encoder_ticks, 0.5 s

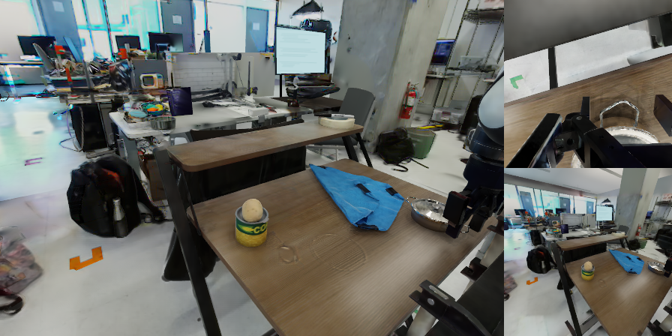R joints -19 37 -2 -138 9 175 -18, 416 -173 26, -2 1 -100, 20 98 1, 60. Camera 275 438 355, 77 -48 -42, -51 -86 3
1834,2467,2022,472,2151,4041,1847,60

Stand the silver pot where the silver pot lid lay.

1839,2469,2020,471,2161,4058,1841,60
